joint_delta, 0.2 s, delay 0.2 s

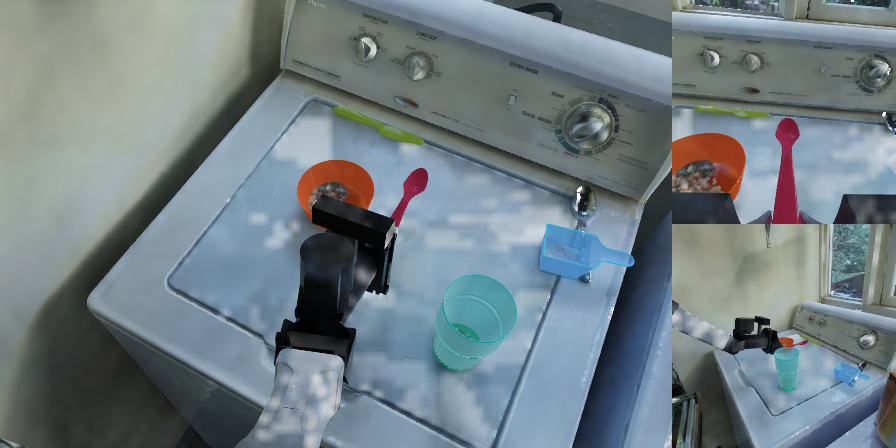R joints 22 112 67 31 18 0, 531 157 72, 97 5 -24, 7 -99 7, 21. Camera 146 -3 756, 47 28 -84, 51 -86 -1

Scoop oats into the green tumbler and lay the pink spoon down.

R479428637157363425479
